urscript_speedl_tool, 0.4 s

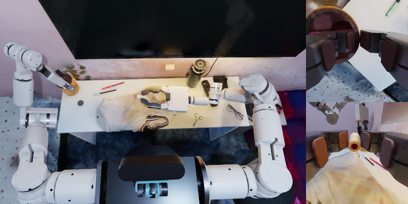R -64 1005 417, -99 -9 5, 5 -1 100, 26. L -531 1072 515, 10 99 11, 74 0 -67, 17. Camera 1181, 0 93 36, 100 0 0

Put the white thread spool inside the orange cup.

speedl(in_tool([0.000, 0.000, 0.000, 0.00, 0.00, 0.00]), a=5) # right
rq_move(190) # right
speedl(in_tool([-0.033, -0.008, -0.002, -0.08, -0.01, 0.94]), a=5) # left
rq_move(212) # left
